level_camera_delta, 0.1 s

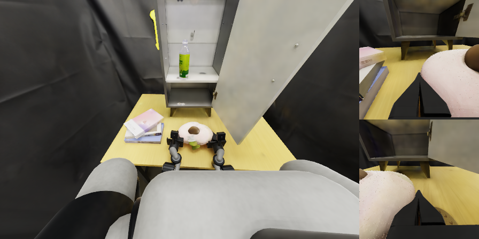R 210 527 409, -8 0 100, 100 0 8, 0. L -15 533 422, 19 0 98, 98 2 -19, 0. Base. Camera 597, 0 70 71, 100 1 0

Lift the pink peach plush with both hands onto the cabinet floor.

R500478505500499499500 L500478504500500500500
